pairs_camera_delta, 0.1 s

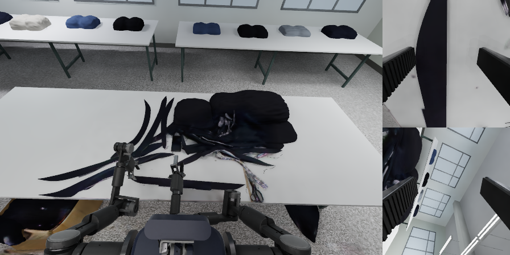R -70 185 1010, 3 -77 64, -35 -61 -71, 75. L -397 342 1260, 11 68 73, 7 -74 67, 73. Camera 1211, 3 -67 -74

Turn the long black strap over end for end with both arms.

R: position x=+0 y=+0 z=+0 | L: position x=+0 y=+3 z=+1 rotation rx=-0.6 ry=-0.2 rz=+0.1 grip=-5
